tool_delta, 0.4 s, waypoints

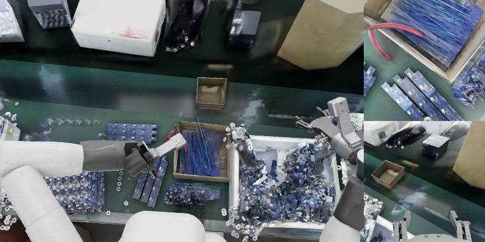R 417 954 384, -28 58 76, 93 -3 37, 70. L -108 1155 239, 6 100 4, 56 0 -83, 15. Camera 1247, 0 93 36, 100 0 0

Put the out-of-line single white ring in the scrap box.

L609536487503518485485
